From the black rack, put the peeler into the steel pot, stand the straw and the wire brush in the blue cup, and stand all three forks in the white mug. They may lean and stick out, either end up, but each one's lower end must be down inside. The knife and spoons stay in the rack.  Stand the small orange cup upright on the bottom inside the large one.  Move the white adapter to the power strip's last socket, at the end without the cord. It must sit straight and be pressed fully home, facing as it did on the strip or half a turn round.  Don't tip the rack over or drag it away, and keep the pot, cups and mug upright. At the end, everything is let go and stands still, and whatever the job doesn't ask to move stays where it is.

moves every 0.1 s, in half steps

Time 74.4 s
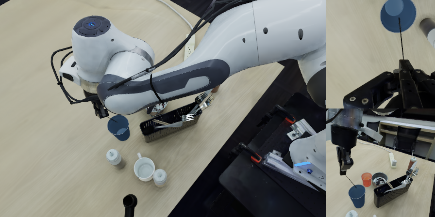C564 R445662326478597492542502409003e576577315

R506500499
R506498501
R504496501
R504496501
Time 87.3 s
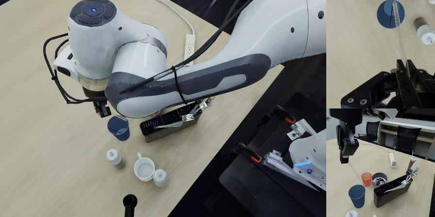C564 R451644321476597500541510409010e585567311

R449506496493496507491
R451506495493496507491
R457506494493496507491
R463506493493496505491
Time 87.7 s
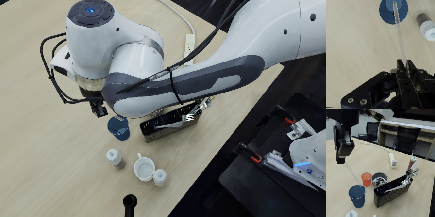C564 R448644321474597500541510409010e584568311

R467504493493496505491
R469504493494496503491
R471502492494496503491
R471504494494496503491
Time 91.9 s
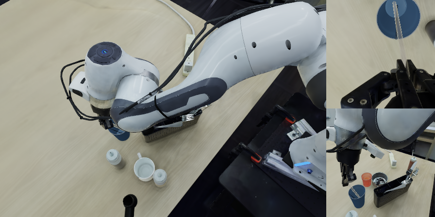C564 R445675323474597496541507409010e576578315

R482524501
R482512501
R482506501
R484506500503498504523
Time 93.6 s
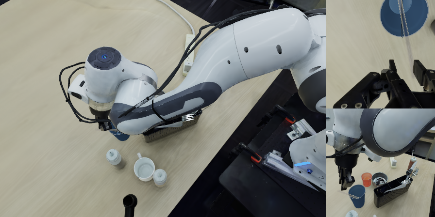C564 R442676323472596497542509410033e575580315

R560432507
R587432515496500499500
R604448521495500497500
R621468524493500497500
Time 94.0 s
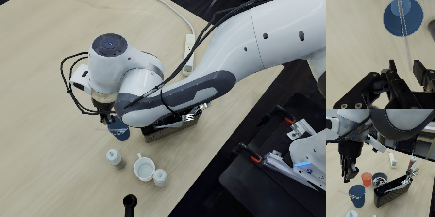C564 R448668326471596497542510410033e580573315

R629480523491500497500
R631488521492500499500
R633492522492500501512
R633494522492500501512
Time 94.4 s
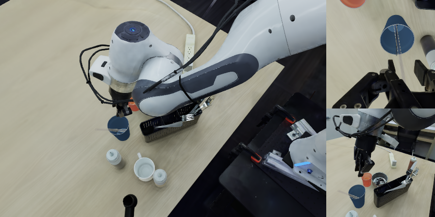C564 R461667331473596495542507410040e589565316

R633496522492500501509
R633498522494500503500
R633498522494500503500
R631500523494500503500
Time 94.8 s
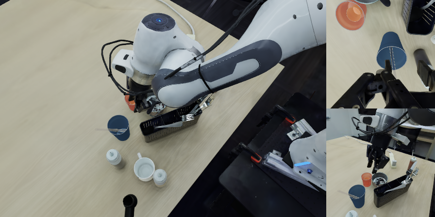C564 R475667336473596492543504410045e598559316

R631500523494500503500
R629500525495502505500
R627502525497502505500
R627504527
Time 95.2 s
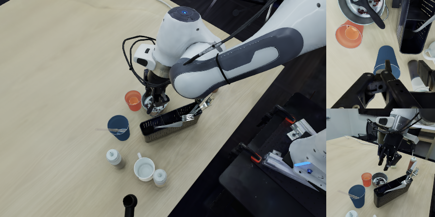C564 R489668341473596489543502410045e606554315

R627506527497502505500
R625506526
R626506530
R626508532499504504500
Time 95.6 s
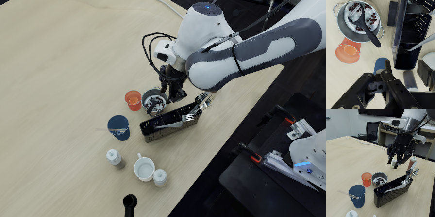C564 R502670345473595486544500410045e614551312

R624508532
R626510532497504505500
R626512530
R626512528
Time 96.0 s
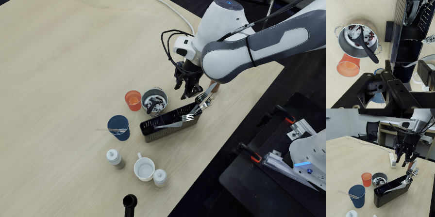C564 R516672350472595485544499410045e620548310

R621514522498504502500
R610512516
R597510512496504503500
R573506503
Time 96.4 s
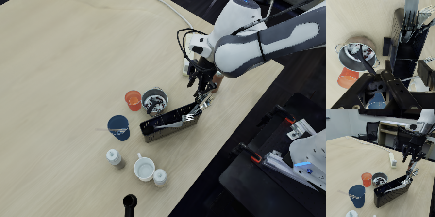C564 R527675354472595485544498410045e624547308

R563506503
R557508500
R555510500
R553510500
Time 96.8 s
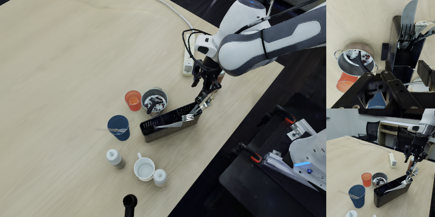C564 R531677355472595484544498410045e625547308

R551510502497504505500
R549508503497504505500
R547508503499504504500
R547508503
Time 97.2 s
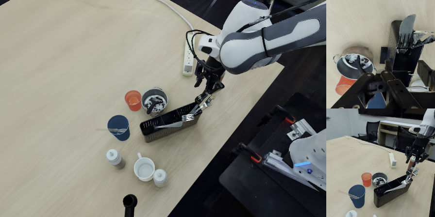C564 R534678356472594483545497411045e626547308

R540504500
R536502499499506504500
R532498497501506504500
R530498498501506504500
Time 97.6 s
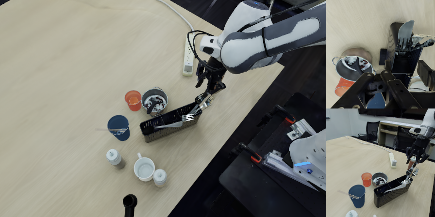C564 R535679356472594482545496411045e626547308

R530498498
R530498498
R528498500
R520496501
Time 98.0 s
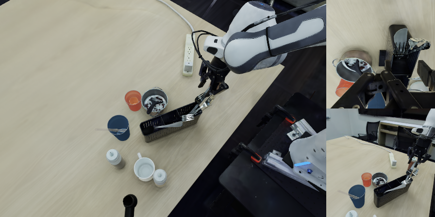C564 R538679356471594483543497410045e628547307

R512496500
hold
hold
R494504501
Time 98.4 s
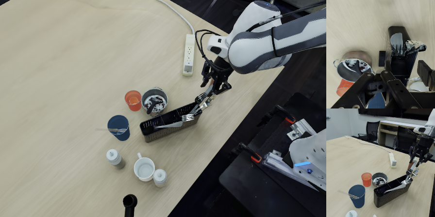C564 R540678356470594484542498409045e629546305

R494504501
R494504501
R494504501
R494504501
R494504501
R494504501
R494504501
R494502501
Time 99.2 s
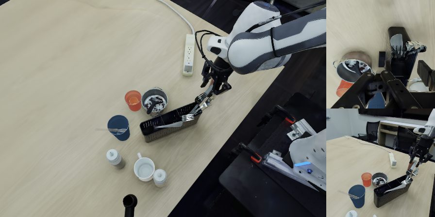C564 R540679356470594483542498409045e629546306

R494500501
R494498501
R496498501
hold
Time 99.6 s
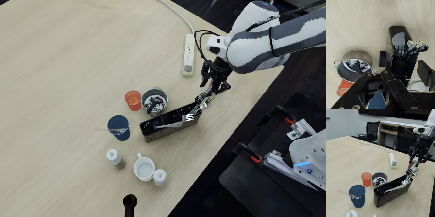C564 R539679356470594483542498409045e628546306

hold
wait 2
R487526494500498500500
R473554492498496500500
R469562493
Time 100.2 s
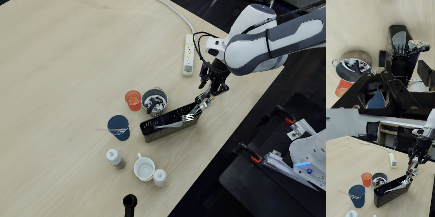C564 R537682355470594483543498410045e626547308

R474570492
R483572492
R491550497
R494530501
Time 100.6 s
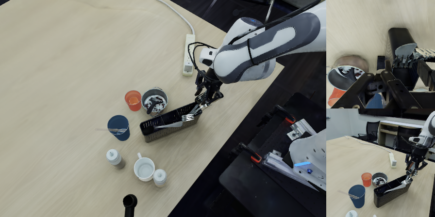C564 R536691353471594482544496410045e619549313

R494510503
R495498505
R496496503
R498496502
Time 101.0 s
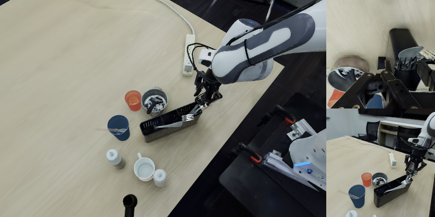C564 R535692354470594482544496410045e618550314

R500498500502500500460
R500498500502500500460
R500498500502500500460
R502498500500500500469
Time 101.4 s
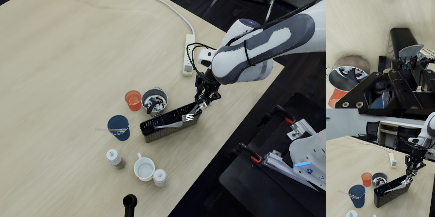C564 R534692354470594482544497410027e618550314

R504498499500500500474
R504498499500500500474
R504498499500500500474
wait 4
R508456499
R514414498
R514374498
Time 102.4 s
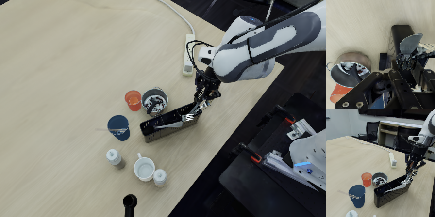C564 R534687354469594483545498411027e621549312

R518350499
R506346489497502494490
R493354481497502490490
R470392464496502486490
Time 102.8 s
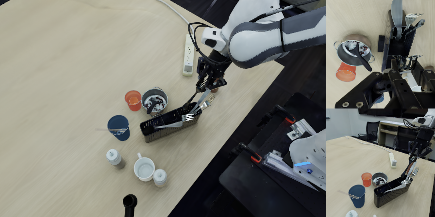C564 R532665352469593482546498411027e633546302

R454430452496502484490
R443462444495502482490
R436486439493502483490
R432498437493502483490
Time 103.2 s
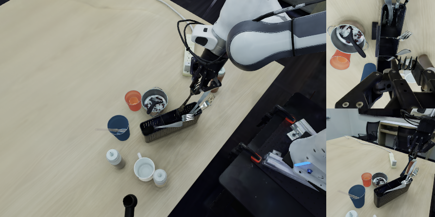C564 R524657343472594481546495411027e634546299

R433506441493500483490
R430512440493500483490
R428516440493500483490
R431518442495500482490
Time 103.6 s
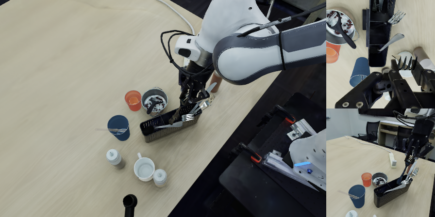C564 R515657333477595479547492412027e629546301

R430522440495502481490
R430526438495502481490
R432526437495502482490
R432530437495500482490
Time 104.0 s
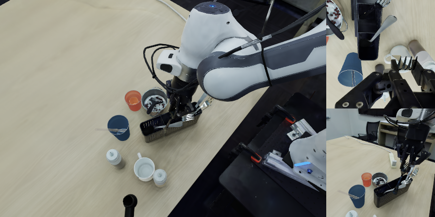C564 R506660322482596477547488412027e621548304

R432532437495500482490
R432534439495502482490
R434536439495502482490
R437538443495502482490
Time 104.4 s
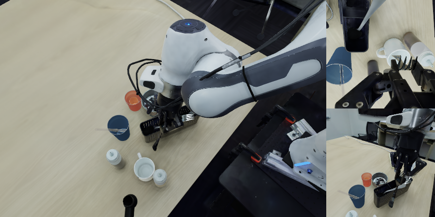C564 R498663311486596475547484413027e613550307

R444536450496502484490
R451532459496502486490
R464524477498502488490
R471520484500502488490
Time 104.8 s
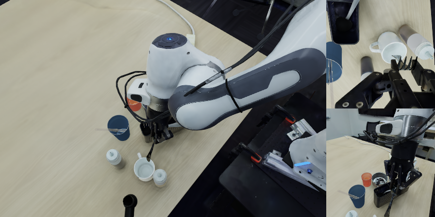C564 R492667304489596473547481414027e606553310

R476518485500502488490
R480518485500502488490
R480518485500502490490
R482518487500502490490
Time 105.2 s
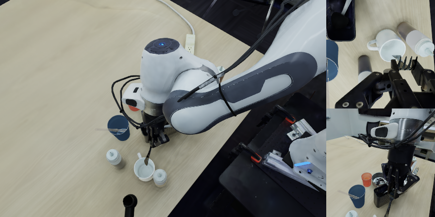C564 R490668302491596472547479414027e603555310

R484518488500502490490
R484518490500502490490
R484516490500502490490
R487514494502502490490
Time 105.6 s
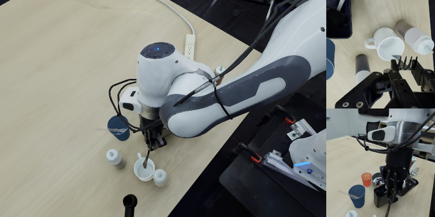C564 R489669299492595471547478414027e602556311

R490512498503502491490
R492510501503502491490
R495510505503502491490
R495510505503502491490
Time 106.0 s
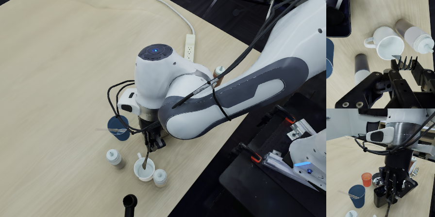C564 R488670299492596472547478414027e601556311

R495510505503502491490
R494508503501502494490
R494506501
R498504500
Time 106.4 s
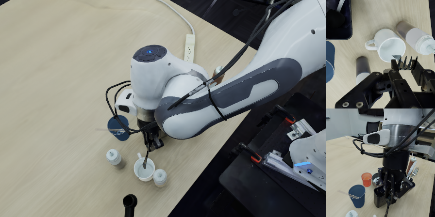C564 R487671299495596472545477414027e599557312

hold
hold
hold
hold
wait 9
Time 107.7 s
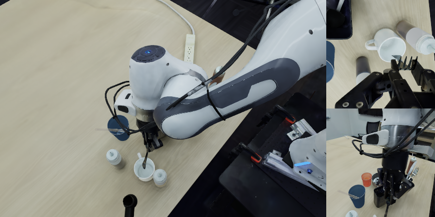C564 R487671299495596472545477414027e598557312

hold
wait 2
R504502501
R500532498
R497560496
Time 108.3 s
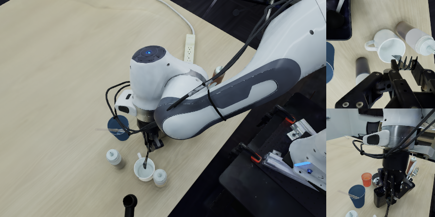C564 R488672299496596472545477414027e598558312

R491576495
R483596494
R477606493
R475602494
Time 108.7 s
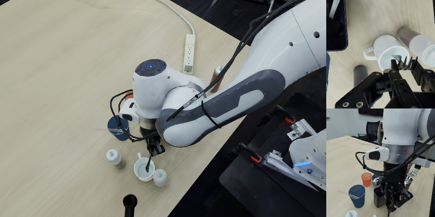C564 R489683298497596472545476414027e594561313

R474598492
R476592489
R477566493
R477544497
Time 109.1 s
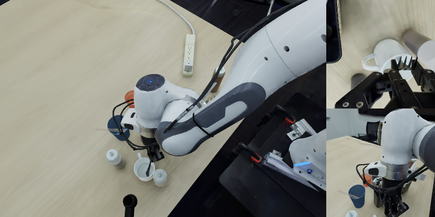C564 R488694296497596472545476414027e589565315

R478524503
R479512507
R479510507503500504518
R479510507503500504518
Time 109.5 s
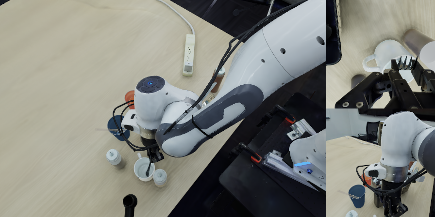C564 R488695296496596472545477414031e588566315

R481510505501500504518
R484510500500500502510
R490508500
R494506499
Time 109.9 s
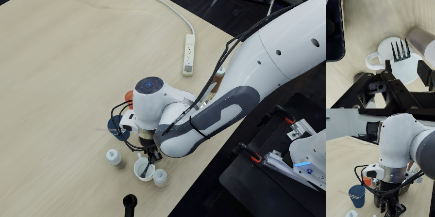C564 R486696296495596473545478414044e587567315

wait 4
R504498499
R504498499
R509466507
R514436514
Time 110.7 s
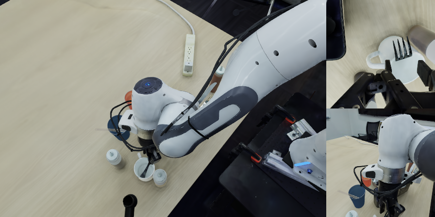C564 R485696296495596472545478414044e586567315

R538412535507510505500
R567400553514522510500
R594412561516528512500
R612430560518530513500
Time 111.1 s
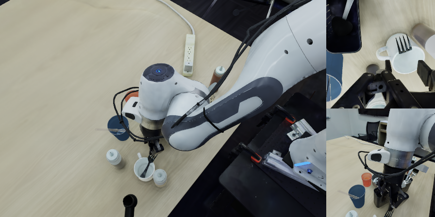C564 R488684303488597479540486409044e596559312

R617448553516528514500
R617462553516528514500
R618468555514530514500
R612472556514528512500
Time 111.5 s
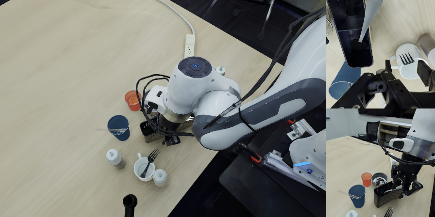C564 R500679311479597490530496405044e610551307

R610478560514530514500
R609484565516530514500
R607488563516528514500
R600496562516526512500
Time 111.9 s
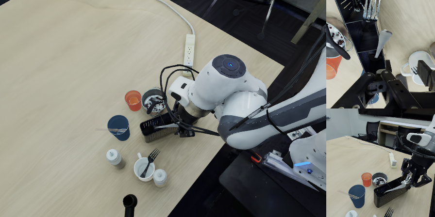C564 R511677319471596499518505402044e620548302

R590502559514524512500
R579506555514520510500
R561504541509514507500
R550508535509512505500
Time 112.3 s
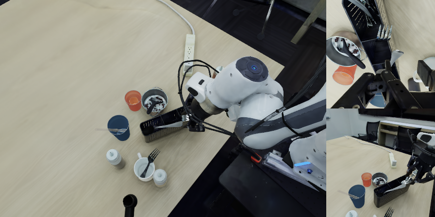C564 R518678325466594507509510401044e625547300

R541510530509512503500
R539514529509512503500
R536516525507510503500
R534516521505508503500
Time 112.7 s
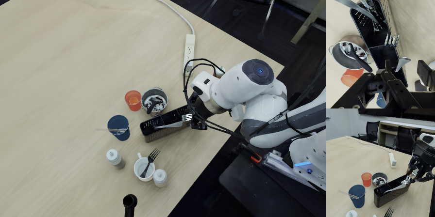C564 R521679329465593511505513401044e626547300

R529516520505508503500
R529516520505508503500
R527518520504508501500
R524516515504508501500
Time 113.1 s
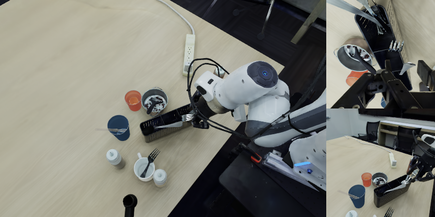C564 R523680331464592514503516401044e626547300

R520512511502506500500
R517510508
R517508506
R515508506
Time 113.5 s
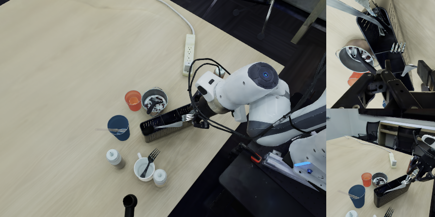C564 R523681331464592514502516401044e625547300

R515508506
R515506504
R510504502
R506502501
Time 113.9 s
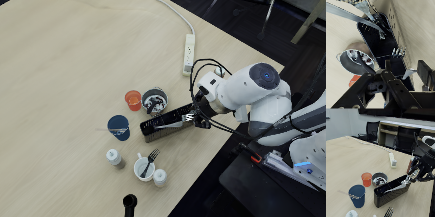C564 R525682332464592515501516401044e625547300

hold
hold
hold
hold
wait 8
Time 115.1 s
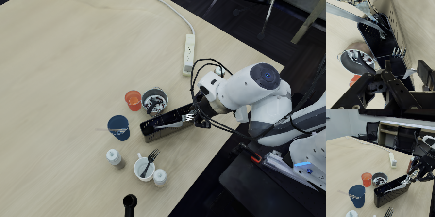C564 R525682332464592515500516401044e625547300

hold
R488528504
R480532501
R477552510e439520594
R468556513494504503500e431526607
